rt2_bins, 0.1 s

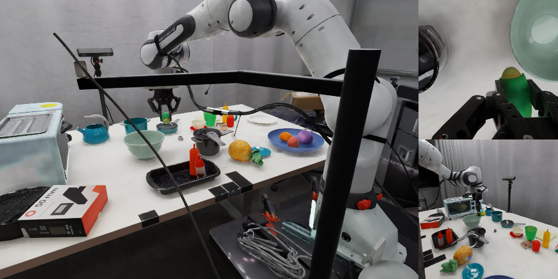R 690 225 147, -2 -1 -100, 48 88 -2, 36. Camera -338 570 485, 82 -44 -38, -48 -88 0

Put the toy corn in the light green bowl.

0 125 138 128 128 128 128 255
